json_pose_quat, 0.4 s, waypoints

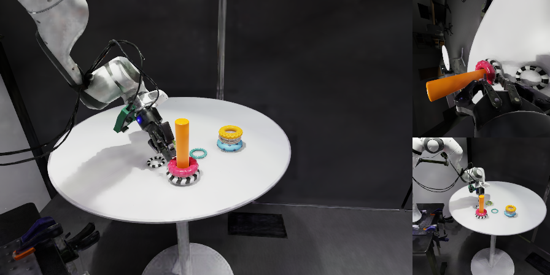R 555 61 56, 0 -75 -66, -1 66 -75, 36. Camera 184 -486 482, 61 63 -48, 72 -69 0
{"arm": {"position": [0.555, 0.061, 0.056], "rotation": [0.002, 0.005, -0.912, 0.411], "gripper": 0.036}}

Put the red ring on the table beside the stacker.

{"arm": {"position": [0.560, 0.053, 0.047], "rotation": [-0.002, 0.010, -0.909, 0.416]}}
